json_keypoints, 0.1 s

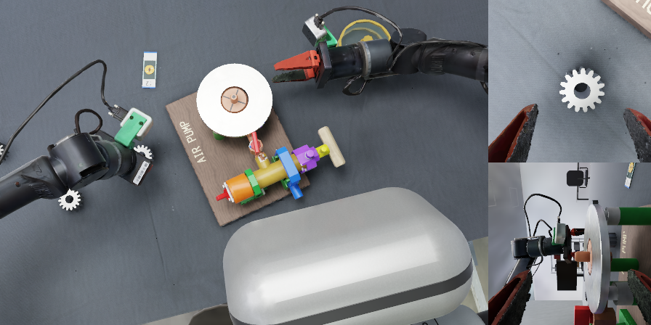R 458 -75 123, 9 100 0, 0 0 -100, 67. L 395 227 62, 18 -17 -97, -72 -69 -1, 62. Camera 166 75 1037, 17 -5 -98, -26 -96 0
{"right": {"points": [447.2, -194.3, 123.1, 457.6, -74.6, 166.1, 457.8, -74.9, 79.2]}, "left": {"points": [373.7, 248.2, 178.1, 365.5, 199.2, 61.4, 424.6, 255.7, 62.2]}}

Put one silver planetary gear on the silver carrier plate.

{"right": {"points": [447.5, -194.2, 123.1, 457.7, -74.5, 166.5, 457.9, -74.8, 78.9]}, "left": {"points": [382.1, 239.0, 136.1, 373.6, 189.0, 19.8, 433.0, 246.3, 20.1]}}
